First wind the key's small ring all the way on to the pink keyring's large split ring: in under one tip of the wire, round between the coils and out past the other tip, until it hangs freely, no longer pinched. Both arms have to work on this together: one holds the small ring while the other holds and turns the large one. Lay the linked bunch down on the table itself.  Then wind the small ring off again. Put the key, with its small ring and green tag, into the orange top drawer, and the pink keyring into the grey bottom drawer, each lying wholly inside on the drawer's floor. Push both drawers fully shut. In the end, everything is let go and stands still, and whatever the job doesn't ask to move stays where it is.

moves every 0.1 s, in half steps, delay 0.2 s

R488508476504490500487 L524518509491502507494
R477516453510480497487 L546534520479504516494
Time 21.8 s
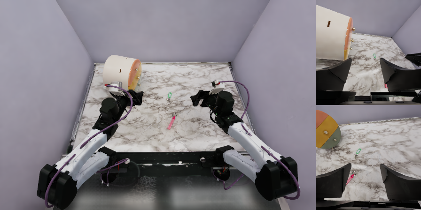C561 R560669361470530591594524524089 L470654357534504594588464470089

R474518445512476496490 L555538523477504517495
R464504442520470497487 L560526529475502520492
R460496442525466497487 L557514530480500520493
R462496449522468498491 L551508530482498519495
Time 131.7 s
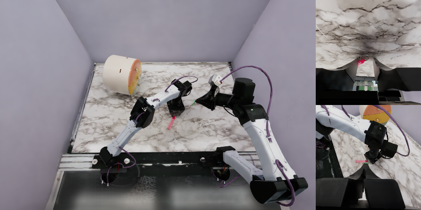C561 R548645339417533545548502588002 L531712350500600499598501522046

L491506496
L491504496
L491504496
L491502496
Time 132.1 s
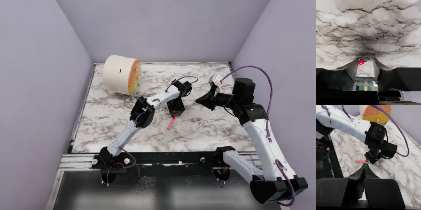C561 R548645339417533545548502588002 L531712351500600499598500522046

L493502497
L493502497
L494502498
L496502499
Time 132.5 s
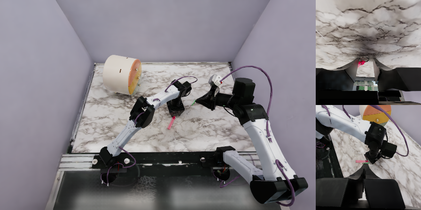C561 R548645339417533545548502588002 L531713350500600499598500522046

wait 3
L494500498
L492500499
L492500499499500502490
L494500500499500502490
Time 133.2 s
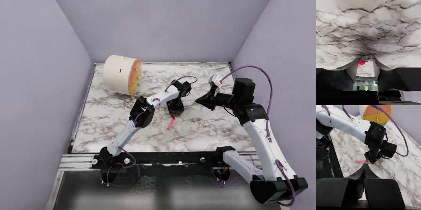C561 R548645339417533545548502588002 L530713350500600498598500522046

L496500500499500502493
hold
hold
hold
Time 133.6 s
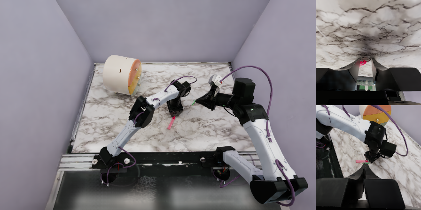C561 R548645339417533545548502588002 L529713350500600498598501521037

L499500502502500501495
L501500503502500501495
hold
hold
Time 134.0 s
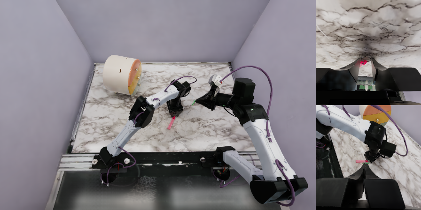C561 R548645339417533545548502588002 L529713350499600498598501521034

hold
hold
L502500501501500498494
L502500501501500498494
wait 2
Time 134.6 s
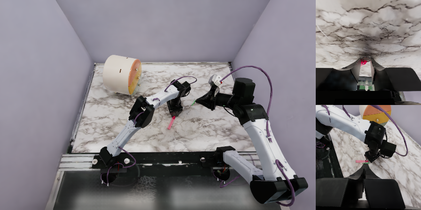C561 R548645339417533545548502588002 L529713350499600498598501521030

hold
L502500501500500500486
hold
hold
hold
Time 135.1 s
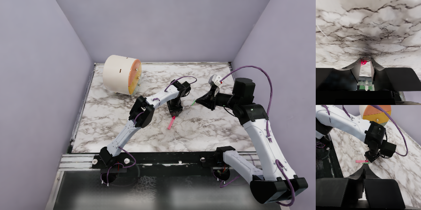C561 R548645339417533545548502588002 L529713350499600498598502521030

hold
hold
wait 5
L499504497
L497504497
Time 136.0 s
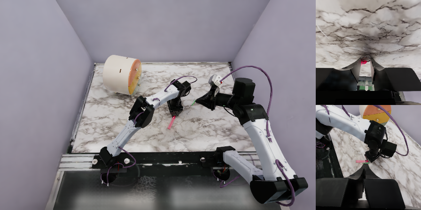C561 R548645339417533545548502588002 L529712350500600499598501521030

L497504497
L488476491504504495490
L480450486508508490490
L471422480513512483490
L475394486518516475490
L479386492524520466490
